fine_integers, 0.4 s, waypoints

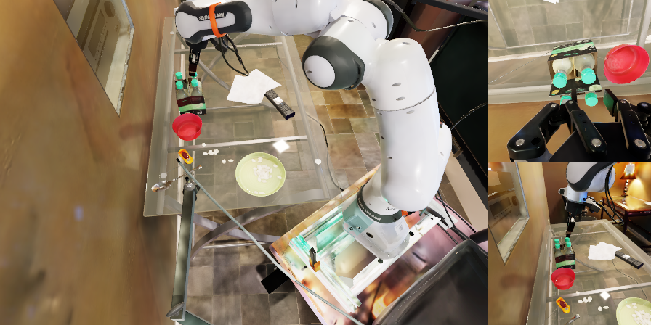R 743 221 223, 17 19 -97, -82 57 -3, 43. Camera -49 527 898, 44 -29 -85, -56 -83 0
74260,22050,22332,-13438,25695,1402,4295

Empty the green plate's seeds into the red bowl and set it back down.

61709,24032,19620,-11949,26751,-565,4286
